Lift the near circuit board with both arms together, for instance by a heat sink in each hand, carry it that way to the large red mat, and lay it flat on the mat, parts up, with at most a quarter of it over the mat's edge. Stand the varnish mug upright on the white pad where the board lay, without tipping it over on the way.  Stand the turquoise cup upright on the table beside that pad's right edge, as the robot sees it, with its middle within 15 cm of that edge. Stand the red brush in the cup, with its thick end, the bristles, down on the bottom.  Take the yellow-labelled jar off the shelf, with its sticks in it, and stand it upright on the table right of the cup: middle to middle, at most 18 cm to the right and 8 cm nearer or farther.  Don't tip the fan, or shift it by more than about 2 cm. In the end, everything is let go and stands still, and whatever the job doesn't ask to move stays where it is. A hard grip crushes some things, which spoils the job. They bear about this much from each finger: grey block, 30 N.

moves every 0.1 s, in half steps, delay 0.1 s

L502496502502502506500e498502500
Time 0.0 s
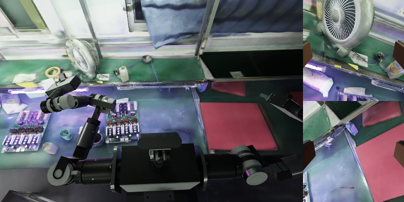C556 R638672366493563577585544472075e707678314 L389675409496539592594469517074e413710389

L506488506503506520500e490506502
L511478513506510540500e482512503
L523470517507516560500e474518503
L539470524505520576500e466522504
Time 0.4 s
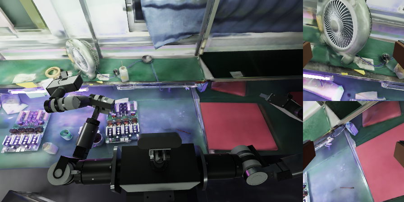C556 R638672366493563577585544472075e707678314 L391671411493534594599492510074e410712389

L557476531504526588500e460528504
L576492535500530598500e456532502
L596516540495534606500e454536500
L610548545489540612500e452540498
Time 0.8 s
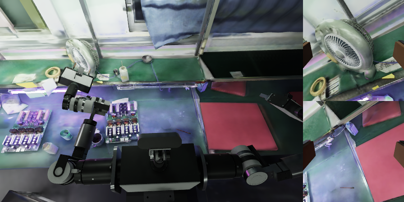C556 R638672366493563577585544472075e707678314 L406667418492527596579560490074e401718390

L618586545483544613500e452540496
L618622541477546611500e452542494
L607654533469548605500e454540492
L593678520466550597500e458538492
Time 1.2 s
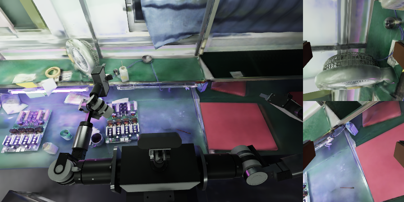C556 R638672366493563577585544472075e707678314 L433689427500537593497593463074e391726389

L572690507464548584500e460540490
L548690494463544572500e466536490
L531674481463538560500e472530491
L515646475468532547500e478522491
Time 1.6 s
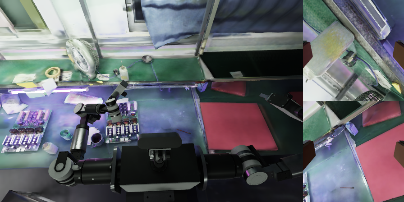C556 R638672366493563577585544472075e707678314 L447729428501562578431557455074e383734387

L505606478475524533500e482518493
L501560486485512517500e492510496
L500520496496504506500e496504498
hold
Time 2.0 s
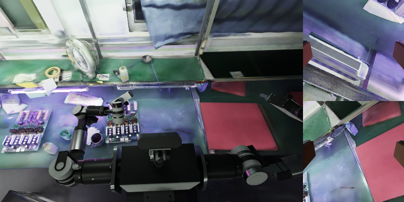C556 R638672366493563577585544472075e707678314 L449749424497573568415534459074e380737386

hold
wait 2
L500504502500504504500e494494500
L498518508495512512500e476476501
L489536516491520522500e456452500
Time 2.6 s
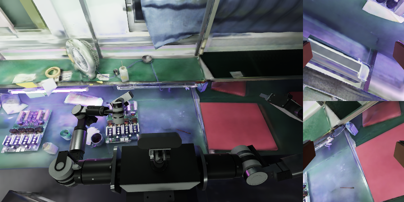C556 R638672366493563577585544472075e707678314 L449750424497574567413531462074e378735386

L473554523487526529500e438434495
L451568524481528531500e426422489
L429576523475524529500e421414480
L413576518471518521500e421414472
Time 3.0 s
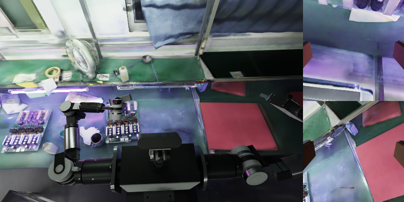C556 R638672366493563577585544472075e707678314 L442765428494582557402508479074e365721384

L401568514471512513500e424420465
L403560510474508507500e432430461
L414544506478502501500e444444463
L432530503484498497500e455460468
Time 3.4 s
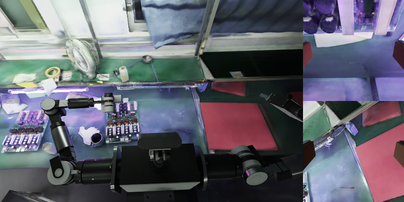C556 R638672366493563577585544472075e707678314 L423780431492592539401496489074e349705377

L460514502492500498500e473476481
L486504501e490492492
hold
hold
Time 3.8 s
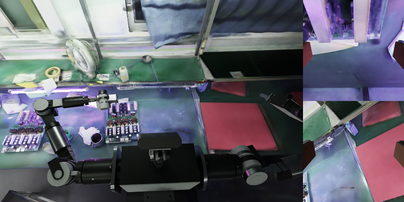C556 R638672366493563577585544472075e707678314 L415783431493594534401497489074e344701373

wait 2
R492500504498498500500e498496504
R471502515494496504500e489482516
R441506527486494507500e479468531
R412512540477490511500e466452547
